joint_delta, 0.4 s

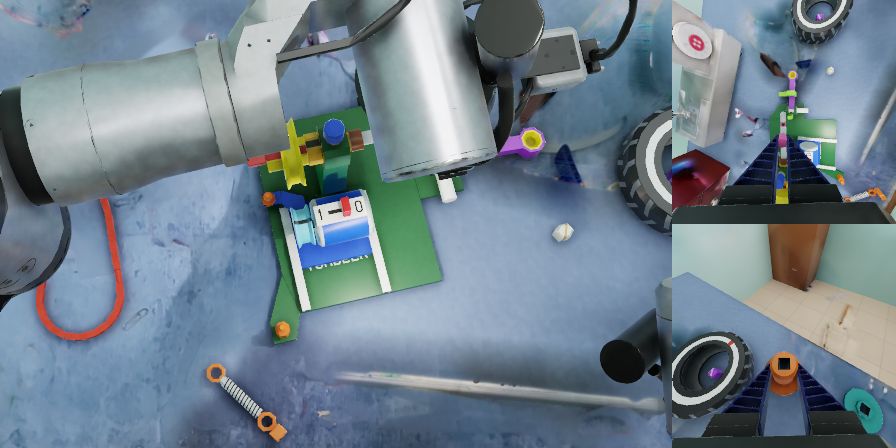R joints 87 -134 -57 -133 -31 85 59, 318 -483 81, 40 -69 -60, -86 -51 2, 36. L joints -108 26 -71 -76 84 75 90, 441 -121 201, 30 -27 -92, -95 -21 -24, 13. Camera 155 -2 858, 27 -3 -96, -1 -100 3

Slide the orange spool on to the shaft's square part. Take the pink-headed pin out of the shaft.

R372584395598152295246464 L542703555255514477441487
